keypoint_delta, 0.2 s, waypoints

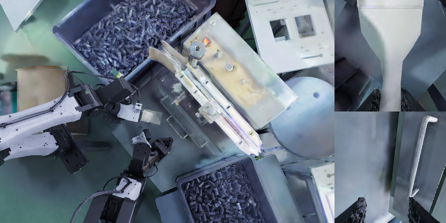R 3 904 17, 60 62 51, 43 -79 45, 43. L -158 816 133, 23 97 3, -22 8 -97, 23. Camera 953, 0 99 16, 100 0 0

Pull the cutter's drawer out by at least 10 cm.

R505492512511490509513476500 L500500499505499525494502480
